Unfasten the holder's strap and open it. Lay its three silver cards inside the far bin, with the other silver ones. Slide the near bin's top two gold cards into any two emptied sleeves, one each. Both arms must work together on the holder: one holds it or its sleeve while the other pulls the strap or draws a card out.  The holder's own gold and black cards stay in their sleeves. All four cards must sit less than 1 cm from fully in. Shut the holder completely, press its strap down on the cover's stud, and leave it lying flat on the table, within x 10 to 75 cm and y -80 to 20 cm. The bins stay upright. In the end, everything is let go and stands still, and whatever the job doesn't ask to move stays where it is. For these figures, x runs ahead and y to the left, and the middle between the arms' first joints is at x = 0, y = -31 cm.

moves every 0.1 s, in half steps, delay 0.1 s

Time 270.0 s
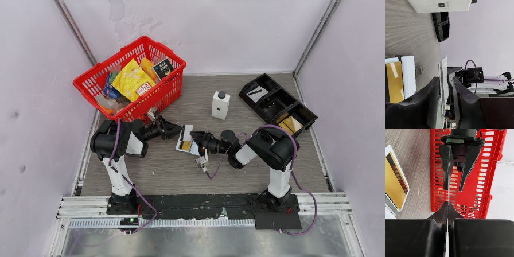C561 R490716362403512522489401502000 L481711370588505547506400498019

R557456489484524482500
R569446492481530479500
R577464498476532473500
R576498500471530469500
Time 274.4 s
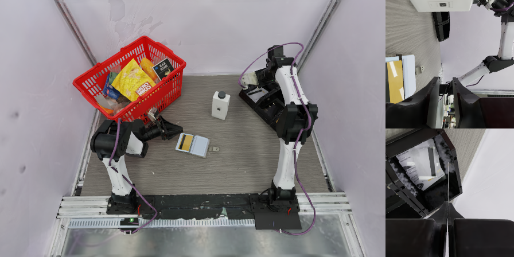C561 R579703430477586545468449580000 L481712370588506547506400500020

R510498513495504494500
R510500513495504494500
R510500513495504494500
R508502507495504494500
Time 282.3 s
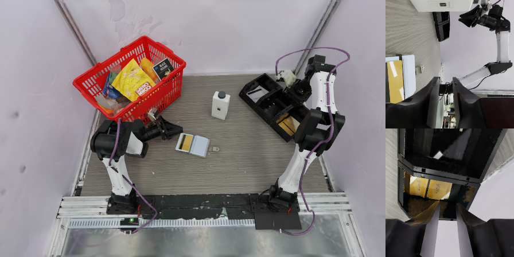C561 R613704395488594532567484572025 L481712369588506547506400500020

R509522437481524515500
R503522442481520515500
R504518446483516513500
R506516449484516512500
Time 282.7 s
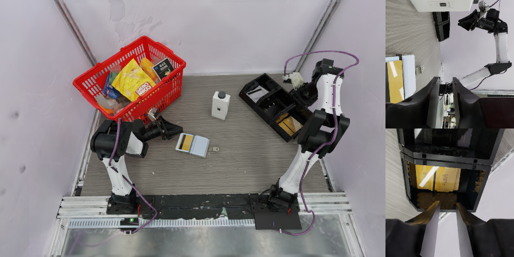C561 R615705391488595530575489566025 L481712369588506547506400500020

R506518449483514511500
R505518451483514511500
R500516452483512511500
R502518450483512511500
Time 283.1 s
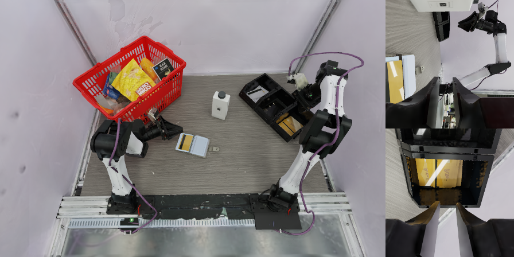C561 R617705388487595529579492560025 L481712369588506547506400500020

R500518452483512511500
R497516457485508509500
R493516462486504508500
R492514466488502507500
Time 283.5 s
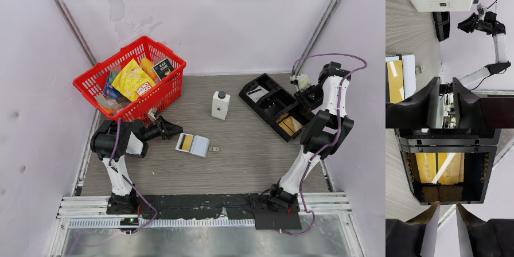C561 R619705386487595528582494557025 L481712369588506547506400500020

R492514466488502507500
R492514466488502507500
R492512471489502506500
R495508481494500505500
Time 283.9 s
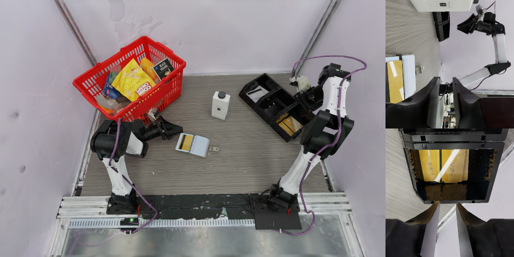C561 R618706384486596525582497557025 L481712369588506547506400500020

R497504490
R499500498
hold
hold
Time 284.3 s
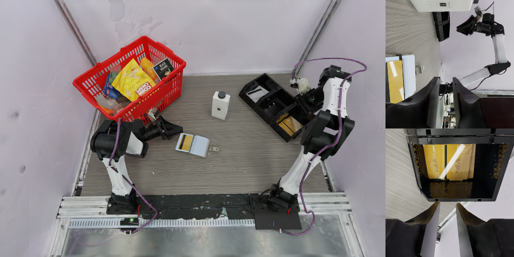C561 R617707382484596523583500556025 L481712369588506547506400500020

hold
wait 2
R505526514500502500519
R510550523500502500519
R514576532500504500528
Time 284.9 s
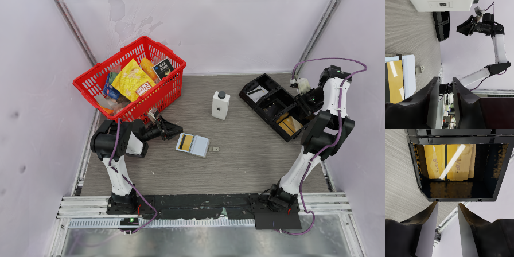C561 R617707382484596523583500556037 L481712369588506547506400500020

R518596539500506500515
R517604538500506500514
R514602535500506500505
R512576529
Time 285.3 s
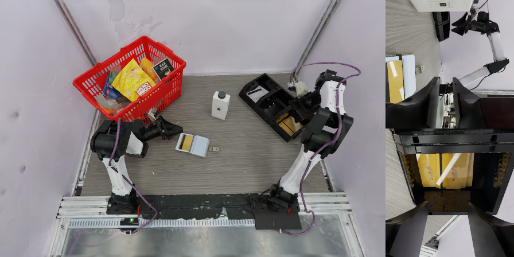C561 R618717384484596523583501555060 L481712369588506547506400500020

R511564524
R509560521
R505564514
R504554512
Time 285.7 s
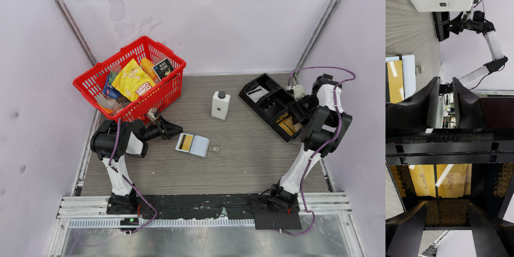C561 R619723386484596524584500555062 L481712369588506547506400500020

R504552512
R504550512
R503552508
R502554506
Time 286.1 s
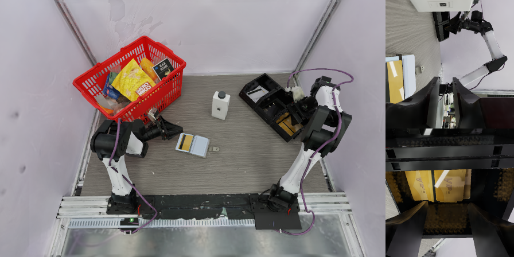C561 R619726387485596525584499555062 L481712369588506547506400500020

R502554506
R503552508
R503546508
R502540506
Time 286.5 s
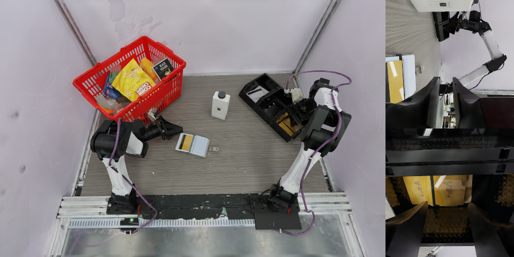C561 R619729387485596525584499555062 L481712369588506547506400500020

R501536504
R501534504
R500534503
R501534504
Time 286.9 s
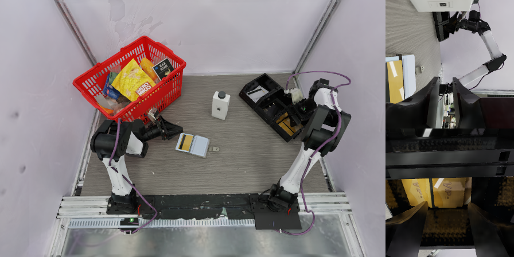C561 R620730387485595526584498555062 L481712369588506547506400500020

R500530503
R498520501
R500506500
hold
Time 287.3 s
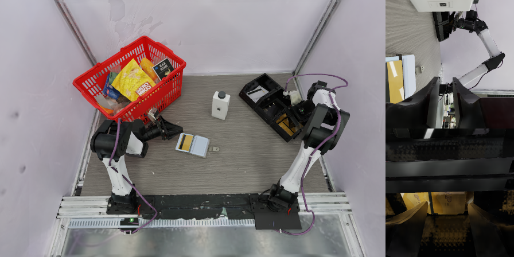C561 R620734387484596524584501554062 L481712369588506547506400500020

R501496502
R501496502
R500496500
R502496499
R502496499
R502496499
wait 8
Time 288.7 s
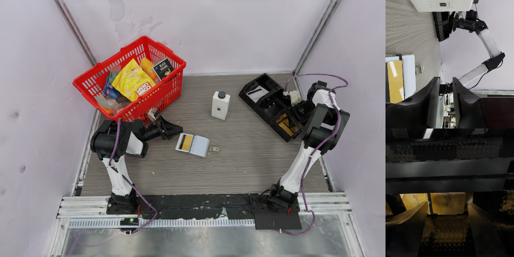C561 R620734387485596524585500553062 L481712369588506547506400500020

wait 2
R500502500
R500508500
R502512499
R502518499
R502522499
R501524502
R501520504
R502516506
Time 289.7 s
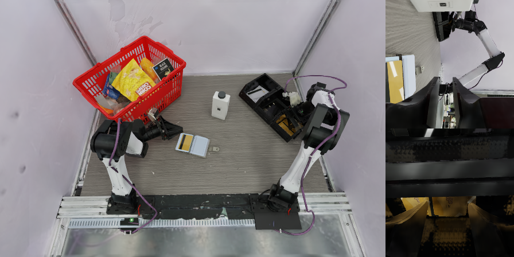C561 R619736386484596523585501553062 L481712369588506547506400500020

R502512506
R502512503
R502512503
R501512502
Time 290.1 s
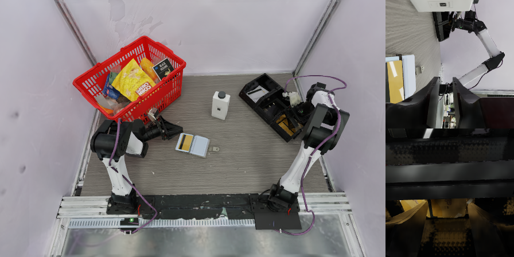C561 R620736387485596524585500553062 L481712369588506547506400500020

R500512500
R499510498
R499508498
R499506498
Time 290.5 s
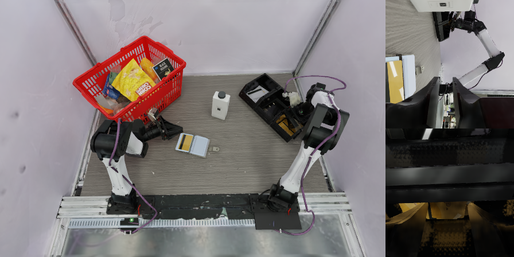C561 R620737387485596525585499553062 L481712369588506547506400500020

R499506498
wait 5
R502504499
R502504499
R500506500
R499506498
R500506497497498500495
R499506498497498500495
R500506500
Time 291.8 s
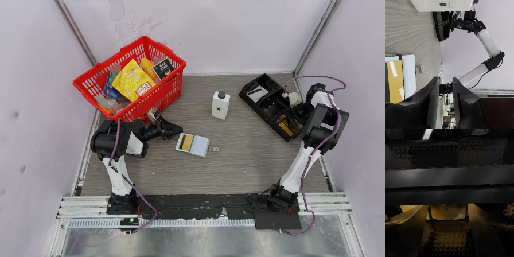C561 R620737387485596524585500553059 L481712369588506547506400500020

R502506499
R504506499
R504506499
R502506499
R502506499
R503506500
R504506499
R503506500
R503506500499500498495
R502506499499500498495
R503506498
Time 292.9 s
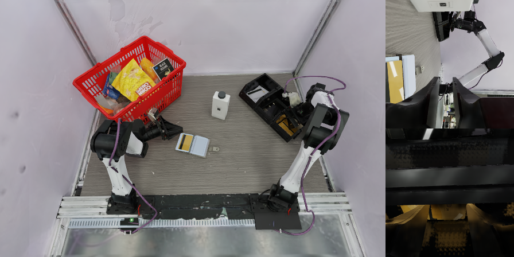C561 R620737387485596524585500553055 L481712369588506547506400500020

R503506498
R502506499
R502506499
R502506499
R504506499
R503506498
R502506499
R502506499
R502506499
R503506498
R503506498
R503506498
R502506499
R502506499499500498494
R502506499499500498494
R503506498499500498495
